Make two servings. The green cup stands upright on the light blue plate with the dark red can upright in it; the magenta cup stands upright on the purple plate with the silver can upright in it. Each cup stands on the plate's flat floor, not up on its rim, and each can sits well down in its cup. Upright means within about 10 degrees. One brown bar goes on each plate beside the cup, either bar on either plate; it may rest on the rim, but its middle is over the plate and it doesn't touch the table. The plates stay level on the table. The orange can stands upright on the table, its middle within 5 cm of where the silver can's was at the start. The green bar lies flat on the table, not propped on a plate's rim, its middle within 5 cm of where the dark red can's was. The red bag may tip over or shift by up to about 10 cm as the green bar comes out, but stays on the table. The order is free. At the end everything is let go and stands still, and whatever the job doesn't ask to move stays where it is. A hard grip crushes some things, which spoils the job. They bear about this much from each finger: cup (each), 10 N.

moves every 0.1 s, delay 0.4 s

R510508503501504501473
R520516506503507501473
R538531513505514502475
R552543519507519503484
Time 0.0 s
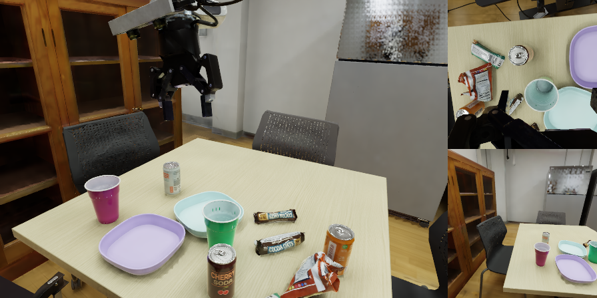C522 R486539369512596475416523549087e427437284

R563552523509523503493
R569557527509524503500
R571558529509525503500
R571558531509525502500
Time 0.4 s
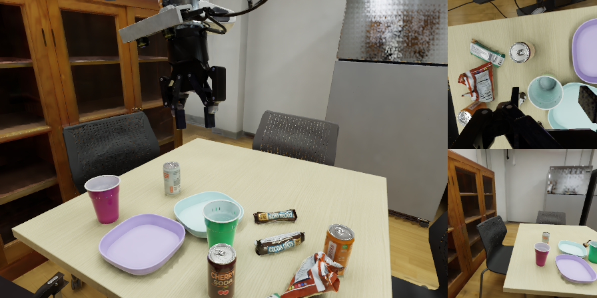C522 R491543369510597477419521555063e429437287

R571557532509525501500
R571558531510525500500
R566562529509523500500
R562567527508520500500
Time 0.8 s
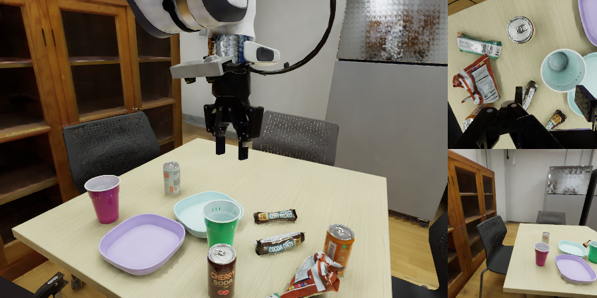C522 R511561375502599486436512576060e442441302

R549569522506516499500
R539570520505513499500
R527563516503509499500
R518555514502506500500
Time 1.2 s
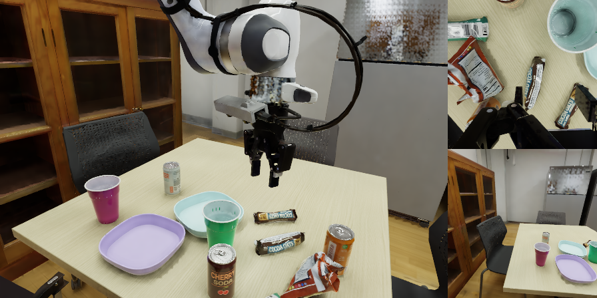C522 R529579381499600495454504589060e455450315

R513542512502504500500
R509531510502503500500
R508518509502503500500
R507508508502502500500
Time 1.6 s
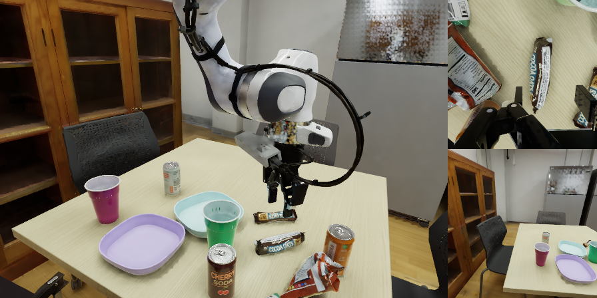C522 R537597383500600498462502592060e465459324

R506502507502502500500
R505499506502502500500
R504499506502502500500
R504499505
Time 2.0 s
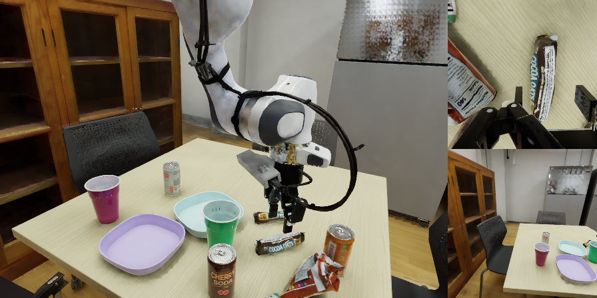C522 R538607384500600498463502593060e469465328

R503500504
R502501503
R501502501
hold
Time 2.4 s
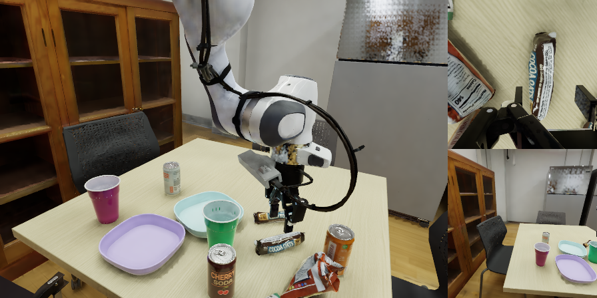C522 R539606385500600499464501593060e469466329

hold
hold
hold
hold
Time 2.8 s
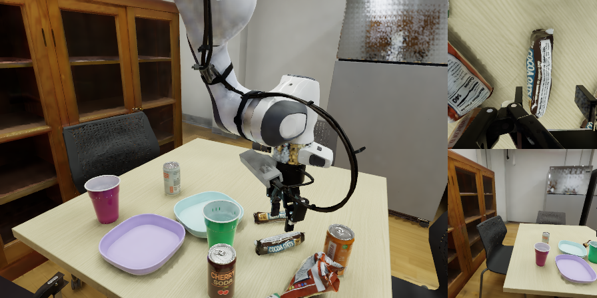C522 R540607386500600499465500594060e470466328

hold
R501510500
R501521500500501500500
R502533500500502500500
R503541500500503500500
R504539501
R504533502
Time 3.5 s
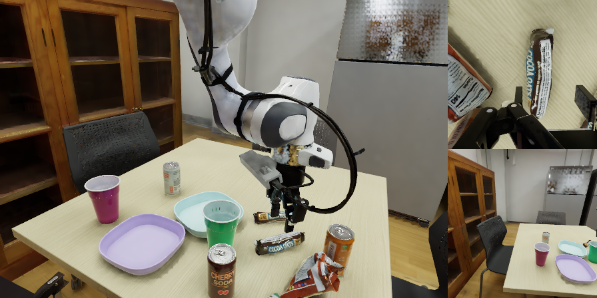C522 R540608386500600500465500594060e471468329

R504521502500501500460
R503510503500501500460
R503502502500501500460
R502498502501500500460
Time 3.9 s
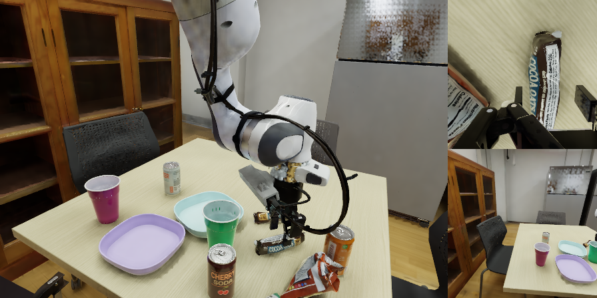C522 R540619385500600499467500594060e473473332

R501498501500500500461
R500499500500500500470
R499499500500500500478
R499499499500500500482
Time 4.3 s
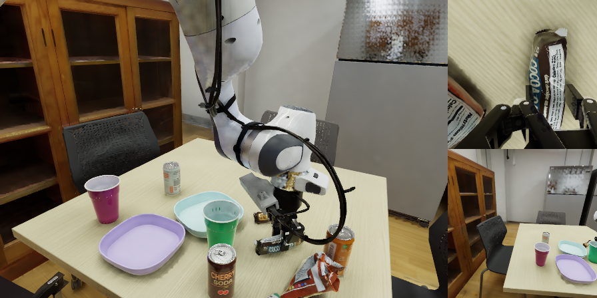C522 R541622386500600499468500595035e475476333

R499499499500500500482
R499499499500500500482
hold
hold
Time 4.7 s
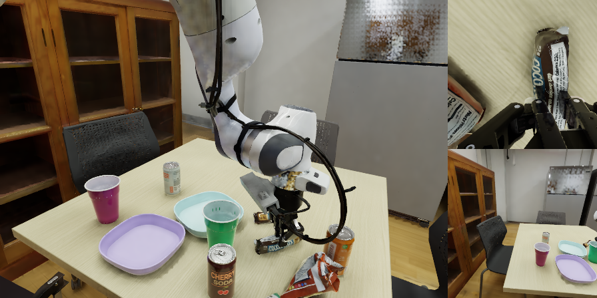C522 R541622386500600500468500595018e475476333

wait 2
R499487499
R499475499
R498451499
R496431496
R492415493
R489406489497499502490
R478408493497498501490
R469414497496496501490
R451439509496493500490
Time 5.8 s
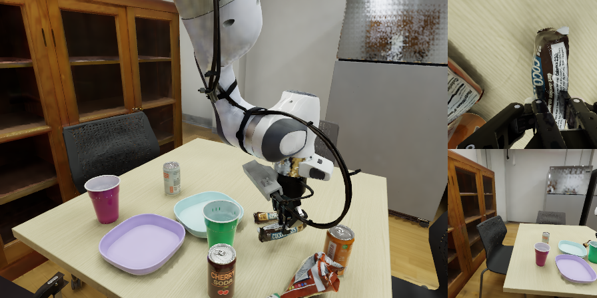C522 R543611389501600502468498595018e472471330

R437462519495490500490
R428491527495488500490
R425512531495487500490
R428524532496487500490
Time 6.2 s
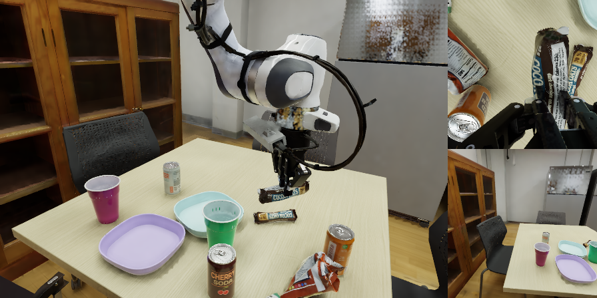C522 R540585391500600504467497594018e464458323

R434529533497488498490
R440535534498488497490
R444541536498488497490
R453551532498490497490
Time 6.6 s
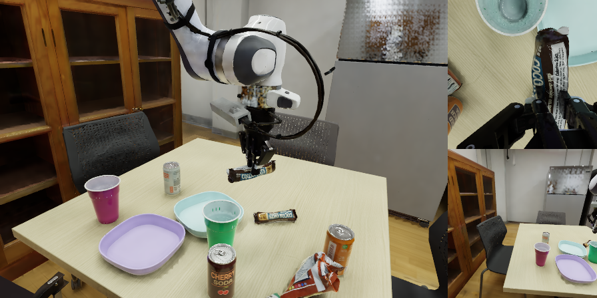C522 R516581404498600502455498589018e455453323

R461559528499491497490
R476562521499493497490
R487562517499495497490
R497554513499497498490
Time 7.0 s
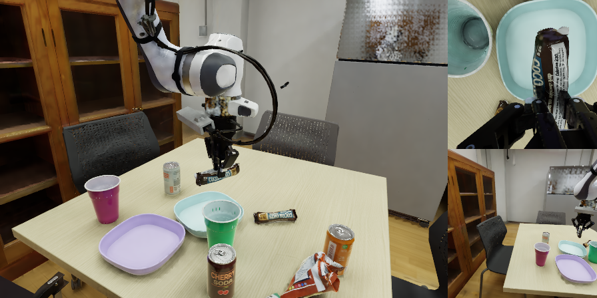C522 R498589413498600501446498584018e452456329

R503546511499498498490
R505535509499498498490
R506527508499498497490
R506519507500498497490
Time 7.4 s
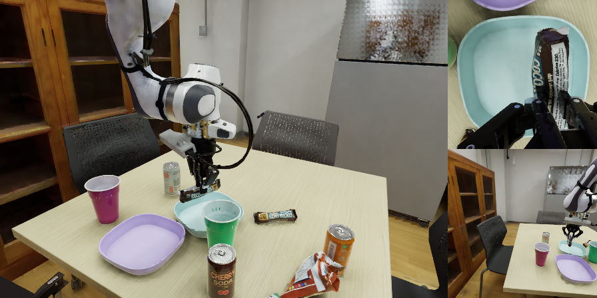C522 R487606418498600500440498580018e452463337

R505514506500498497490
R505509505
R504506504
R504504504
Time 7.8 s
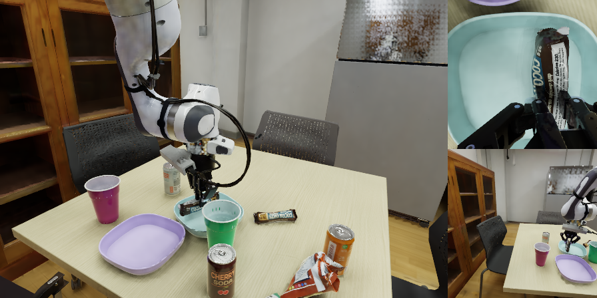C522 R487616419498600500440499580018e454470343

R504503504
R504503504
R504503504
R503504503
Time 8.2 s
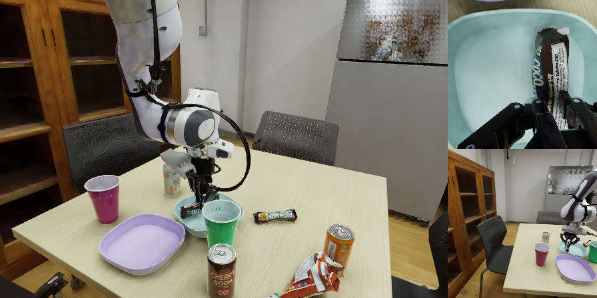C522 R487618420498600501440498580018e455472344

R502503502
R502502501
R502501500
R502500499
hold
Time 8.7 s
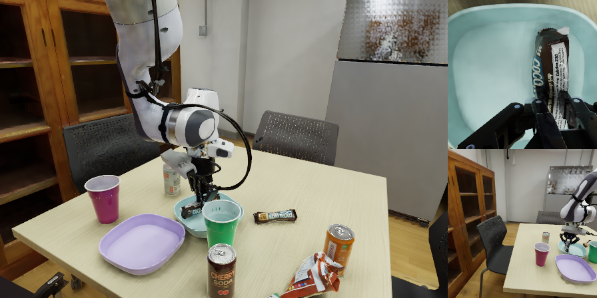C522 R488619421499600500439500579018e455472344

hold
hold
hold
hold
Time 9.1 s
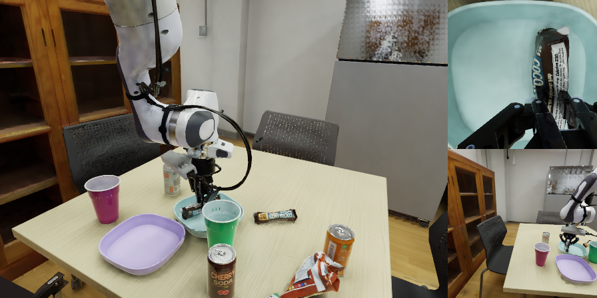C522 R488620421500600500439500579018e455473345

R499499500500500500524
R499499500500500500524
R499499499500500500524
R500499499500500500516
R500499499500501500508
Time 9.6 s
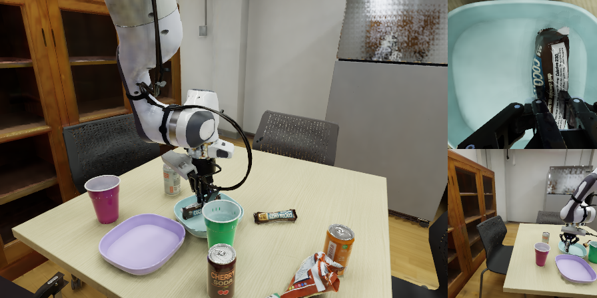C522 R489620421500600500439500579018e455473345

hold
hold
hold
hold
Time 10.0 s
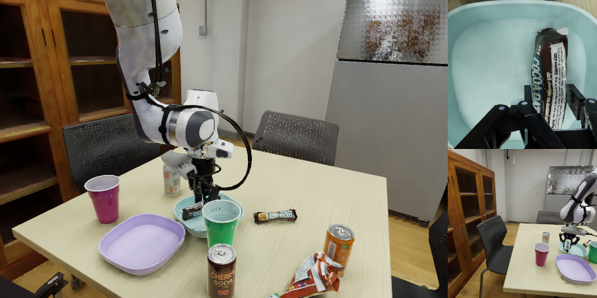C522 R488620421500600500439500579043e454473345

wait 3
R499488499
R500476498
R501456492498501500500
R502440483496503499500
R505430466492506497500
R507427452489509495500
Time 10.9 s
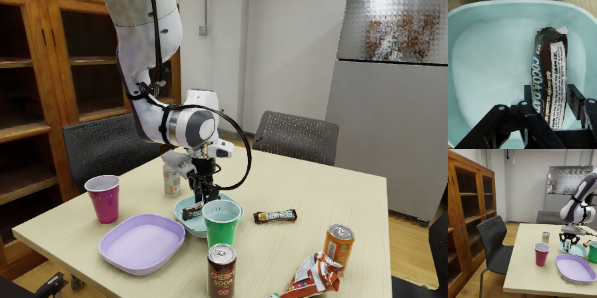C522 R489619421501600500439500579043e454472344

R509435440486512494488
R509445434485514494488
R508457436486513495490
R507465441487512495500
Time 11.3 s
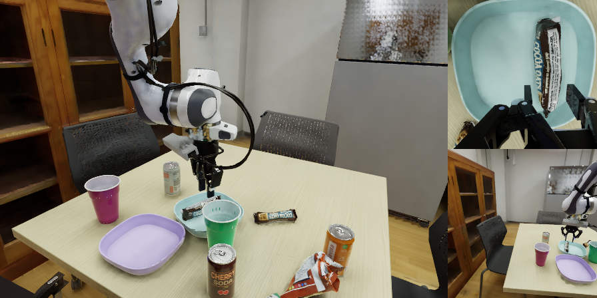C522 R493601418504600497443505582043e450463337

R505481451488510497500
R504494458490508497500
R501507471492505499500
R499515481494503499500
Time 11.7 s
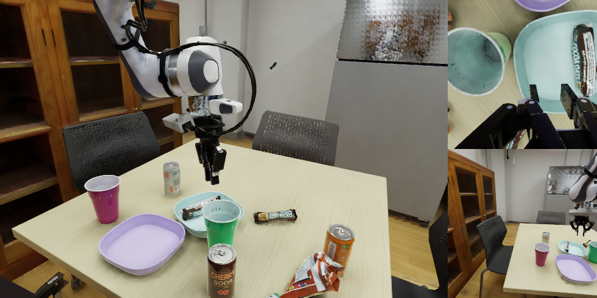C522 R497588404509598485454517587030e446454329

R497512488496501500500
R498509494497500500500
R499506497
R500504498
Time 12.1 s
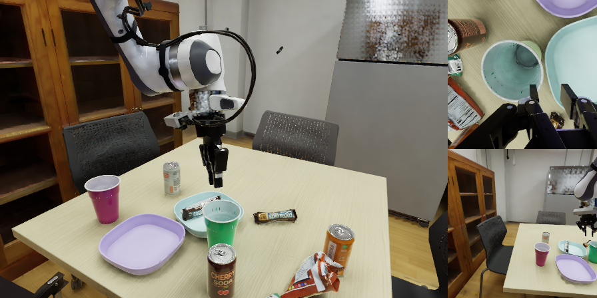C522 R499585394511597477462525589030e444451325

R501503498
R501503498
R501503498
R500502499
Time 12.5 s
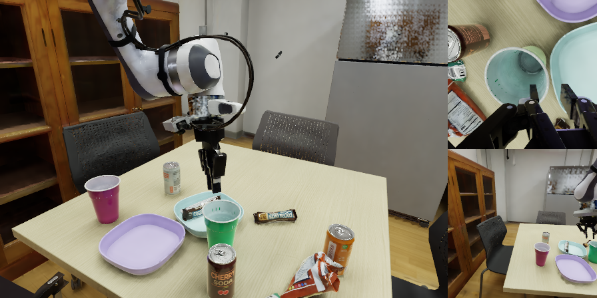C522 R498587392511596476463527589030e444451326

hold
hold
hold
hold
hold
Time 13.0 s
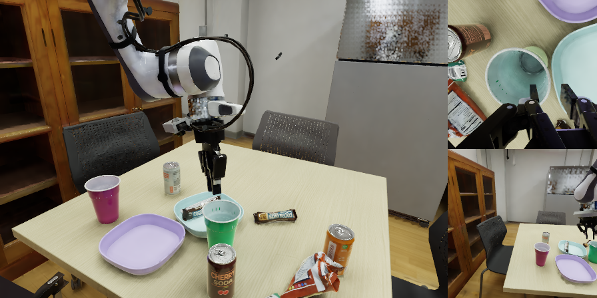C522 R498588392511596475463527589030e445452326

R501509500
R502519499
R504529498
R505537499
R507536501
R507533502
R507522503502501500477
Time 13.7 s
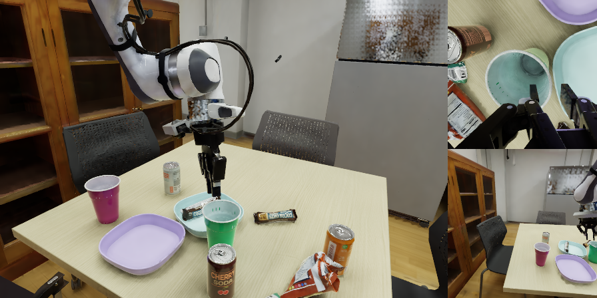C522 R497591390510596473463529588030e445453328

R506512505503501500477
R506505506503501500479
R505502506503501500488
R504501505503501500500
